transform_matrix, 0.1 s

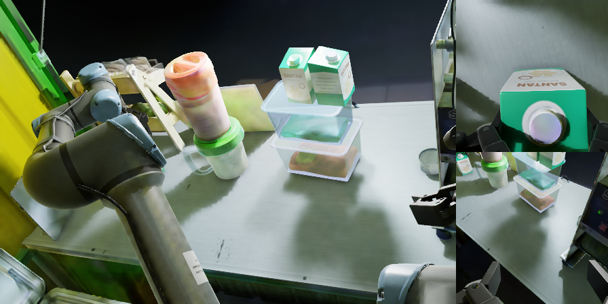R 378 -168 357, 57 54 -62, 68 -73 0, 88. L 669 712 81, -1 0 -100, -97 22 1, 72. Camera -100 -229 866, 62 50 -60, 39 -86 -32
right matrix: 0.455 0.681 0.574 0.378 0.418 -0.732 0.538 -0.168 0.786 -0.005 -0.618 0.357; gripper: 0.088
left matrix: -0.224 -0.975 -0.005 0.669 -0.975 0.224 -0.001 0.712 0.002 0.005 -1.000 0.081; gripper: 0.072

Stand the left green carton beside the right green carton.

right gripper: 0.087
left matrix: -0.224 -0.975 -0.001 0.671 -0.975 0.224 0.004 0.709 -0.004 0.002 -1.000 0.116; gripper: 0.032
